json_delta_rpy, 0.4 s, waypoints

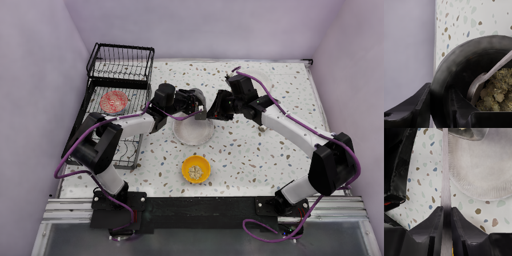R 294 -18 173, 43 60 -67, 12 -77 -62, 10. L 397 39 158, 59 -74 -32, -52 -5 -86, 17. Camera -195 32 942, 49 1 -87, 4 -100 1

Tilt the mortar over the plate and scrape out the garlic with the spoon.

{"right": {"position": {"x": 8.4, "y": -9.7, "z": -8.0}, "rotation": {"roll": -3.7, "pitch": 10.2, "yaw": 3.8}, "grip": 0.00}, "left": {"position": {"x": 4.3, "y": -7.8, "z": 28.0}, "rotation": {"roll": -3.8, "pitch": -5.9, "yaw": -1.2}, "grip": 0.00}}
